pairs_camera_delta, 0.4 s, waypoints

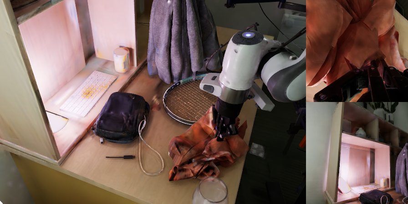R 210 106 894, -5 76 64, 24 63 -73, 9. Camera 761, 0 -76 -65

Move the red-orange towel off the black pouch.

position x=+1 y=-1 z=-1 rotation rx=+0.2 ry=+0.0 rz=-0.2 grip=+44
